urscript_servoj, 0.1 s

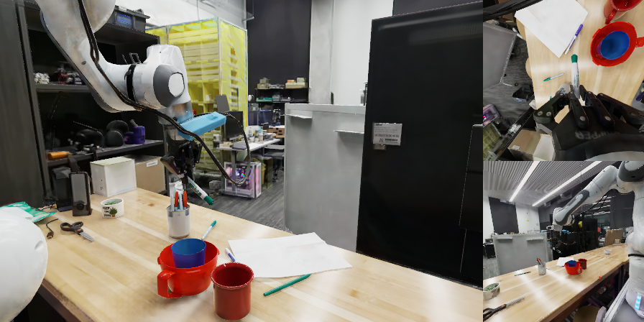R joints 21 -4 -3 -128 -4 137 -67, 546 165 227, 22 3 -97, -97 6 -22, 17. Camera -38 -386 442, 82 53 -21, 54 -84 -1
servoj([0.3658, -0.0748, -0.0567, -2.2383, -0.0671, 2.3996, -1.1710])
rq_move(203)

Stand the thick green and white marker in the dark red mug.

servoj([0.3310, -0.2834, -0.1930, -2.4712, 0.1985, 2.4734, -1.3656])
rq_move(255)
